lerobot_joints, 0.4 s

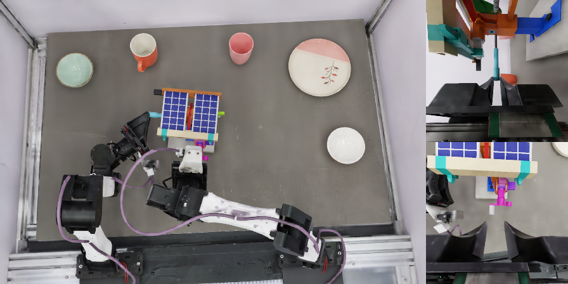R joints 71 111 97 -62 51 71, 239 40 161, 76 -11 -64, -13 -99 1, 40. L joints -4 110 31 79 50 89, 421 168 132, 59 -81 -2, -4 0 -100, 15. Camera -14 -11 1441, 26 -1 -97, -5 -100 0
{"right_j1.pos": 70.8, "right_j2.pos": 110.7, "right_j3.pos": 97.0, "right_j4.pos": -62.3, "right_j5.pos": 50.7, "right_j6.pos": 71.0, "right_grip.pos": 46, "left_j1.pos": -4.1, "left_j2.pos": 110.1, "left_j3.pos": 31.1, "left_j4.pos": 78.5, "left_j5.pos": 49.7, "left_j6.pos": 89.0, "left_grip.pos": 17}

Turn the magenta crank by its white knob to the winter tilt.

{"right_j1.pos": 70.8, "right_j2.pos": 110.7, "right_j3.pos": 97.0, "right_j4.pos": -62.3, "right_j5.pos": 50.7, "right_j6.pos": 71.0, "right_grip.pos": 46, "left_j1.pos": -3.9, "left_j2.pos": 109.4, "left_j3.pos": 31.1, "left_j4.pos": 79.4, "left_j5.pos": 48.8, "left_j6.pos": 90.1, "left_grip.pos": 0}
